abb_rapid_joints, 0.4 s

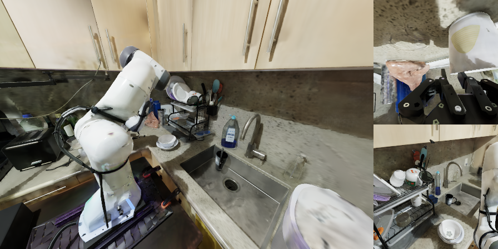R joints 9 43 57 -136 -159 133 141, 212 579 104, 42 75 -52, -83 55 12, 30. Camera -9 -413 561, 62 66 -42, 73 -68 1
MoveAbsJ [8.8,42.8,57.2,-136.4,-159.4,132.6,141.0], vmax, fine, tool0;
g_MoveTo 30.0;

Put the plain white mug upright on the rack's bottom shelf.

MoveAbsJ [8.6,44.5,57.2,-135.9,-159.1,132.5,139.3], vmax, fine, tool0;
g_MoveTo 30.4;
